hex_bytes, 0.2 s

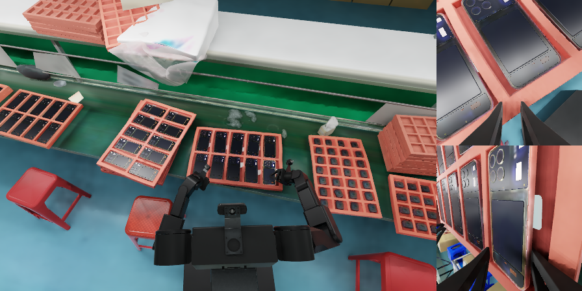R 302 1271 598, -65 69 31, 70 71 -9, 46. L -92 1271 590, 36 80 48, 78 2 -63, 20. Camera 1312, -1 84 54, 100 2 0

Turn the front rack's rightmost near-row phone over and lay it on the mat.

82E7997A582B7F88109947FA8047FD7FF80C812CD1
